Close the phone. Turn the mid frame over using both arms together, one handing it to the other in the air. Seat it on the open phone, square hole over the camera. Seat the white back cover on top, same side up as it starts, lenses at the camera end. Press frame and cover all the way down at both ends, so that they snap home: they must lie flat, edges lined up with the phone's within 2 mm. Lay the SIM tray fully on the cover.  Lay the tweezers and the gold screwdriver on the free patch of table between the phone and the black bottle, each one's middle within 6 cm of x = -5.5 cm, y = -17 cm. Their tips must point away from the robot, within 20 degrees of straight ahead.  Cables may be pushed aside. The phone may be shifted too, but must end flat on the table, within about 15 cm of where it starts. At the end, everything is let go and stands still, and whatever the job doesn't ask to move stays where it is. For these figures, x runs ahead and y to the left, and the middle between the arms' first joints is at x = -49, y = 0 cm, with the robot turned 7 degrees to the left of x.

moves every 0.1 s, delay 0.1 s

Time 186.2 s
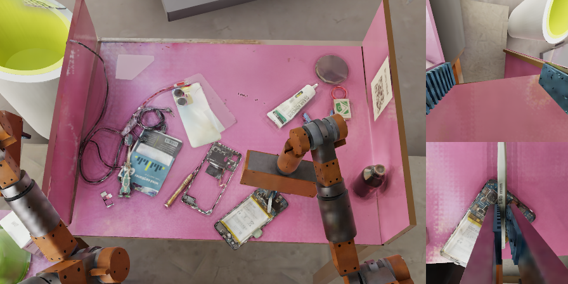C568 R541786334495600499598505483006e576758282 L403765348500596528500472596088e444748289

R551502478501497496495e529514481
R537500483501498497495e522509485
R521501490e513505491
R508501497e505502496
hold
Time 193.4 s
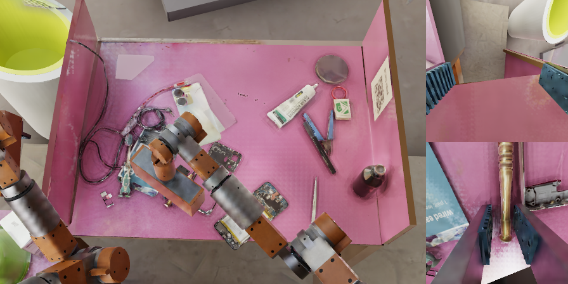C568 R481791334500600500580500440016e543738292 L403765348500596528500472596088e444748289

R500500500500500500490
R500500500500500500492
R500500500500500500492
R500500500500500500492
R500492500
R500484500
R500482500
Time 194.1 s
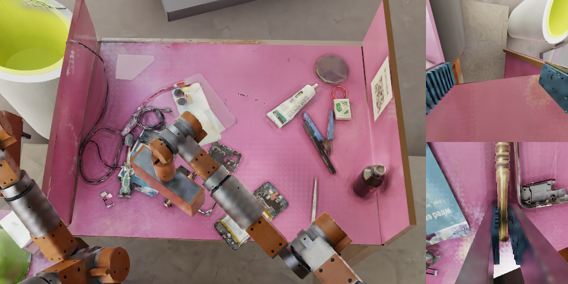C568 R481790334500600500580500440009e543737292 L403765348500596528500472596088e444748289

R499481500
R499489501
R499497501
hold
hold
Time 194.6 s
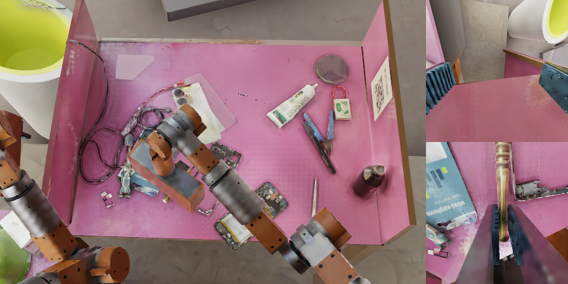C568 R481783334500600500580500440009e543735294 L403765348500596528500472596088e444748289

R503500500e502502500
R509500501500497501492e507507499
R517500502499493502492e512512498
R528502502498491502492e519517496
R537502502499490503492e524522494
R545503501499489503492e529526491
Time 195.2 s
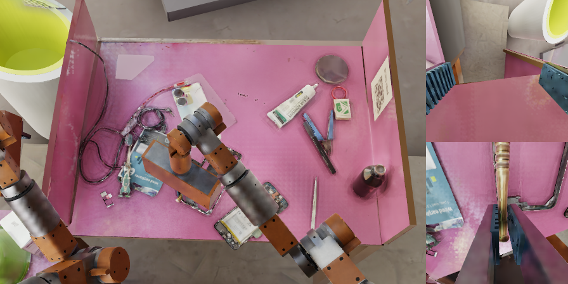C568 R490783334497600499586502449009e549741292 L403765348500596528500472596088e444748289

R553505499500489502492e532527488
R560506498501489501492e534528485
R565507495501489501493e536527483
R567506491501489500493e536526481
R566506487501490498493e534523480
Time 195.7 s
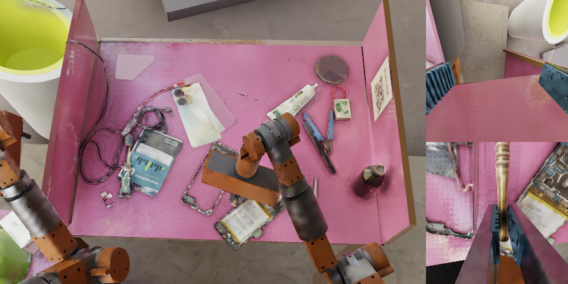C568 R521785332495600499595505471008e566755285 L403765348500596528500472596088e444748289

R563505485501492498493e533520479
R557504485501493498493e529517480
R546503485501494497493e524513483
R533502488501496498493e518509487
R520501493501498499493e511505492
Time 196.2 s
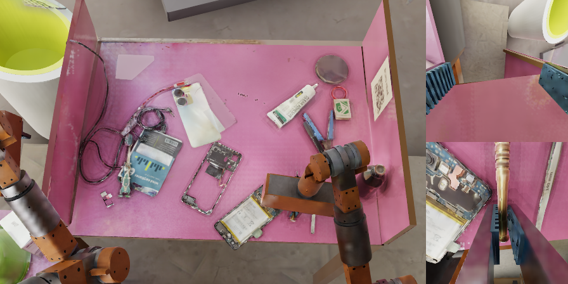C568 R550786324499600500599501485009e581764275 L403765348500596528500472596088e444748289

R507501497e504502497
hold
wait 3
R501504500
R501508500
R500510499
